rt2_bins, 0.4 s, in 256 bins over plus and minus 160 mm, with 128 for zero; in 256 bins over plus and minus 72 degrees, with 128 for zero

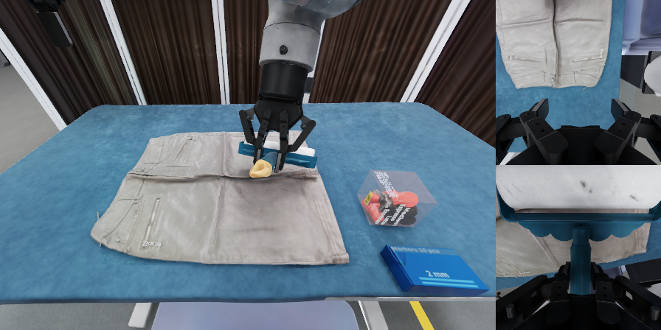R 359 -33 126, -46 13 -88, -28 -96 1, 27. L 331 253 310, 0 1 -100, -100 -3 0, 85. Camera 84 -10 361, 74 4 -67, 5 -100 -1

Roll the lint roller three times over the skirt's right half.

0 125 133 113 129 131 117 255 128 128 128 128 128 128 0
